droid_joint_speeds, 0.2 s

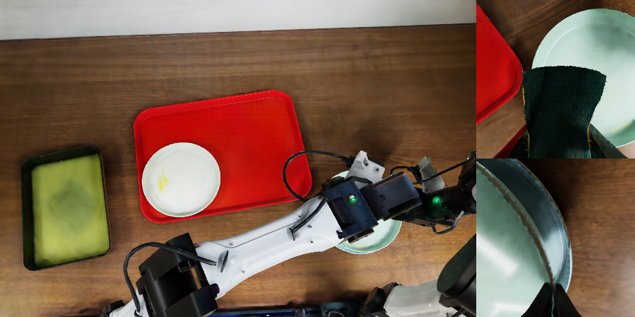R joints -38 95 52 -57 -17 -29, 209 -345 59, 5 33 -94, -15 -93 -34, 4. L joints -70 120 109 -59 -16 -36, 216 -187 166, 37 -20 -91, -49 -87 -1, 36. Camera 27 26 909, 36 -2 -93, -5 -100 0

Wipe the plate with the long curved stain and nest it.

[-0.03, 0.09, -0.12, 0.14, 0.00, 0.01, 1.00, 0.00, 0.00, 0.00, 0.00, 0.00, 0.00, 0.66]
